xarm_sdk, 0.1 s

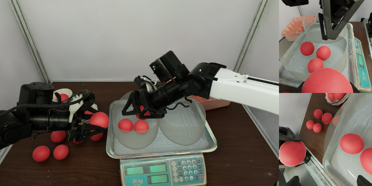R 237 27 242, 9 73 -68, 42 -65 -64, 80. L 209 134 234, 29 -88 -38, -96 -27 -10, 57. Camera -162 14 657, 77 -1 -64, -1 -100 0
right.set_servo_cartesian([236.5, 26.8, 242.1, -136.8, -21.1, 14.0])
right.set_gripper_position(713)
left.set_servo_cartesian([209.1, 134.4, 233.8, -165.7, -66.8, -87.5])
left.set_gripper_position(508)

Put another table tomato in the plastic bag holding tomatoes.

right.set_servo_cartesian([216.5, 55.1, 282.5, -116.2, -12.6, -1.7])
right.set_gripper_position(719)
left.set_servo_cartesian([214.8, 126.4, 260.2, -158.5, -70.7, -94.0])
left.set_gripper_position(490)
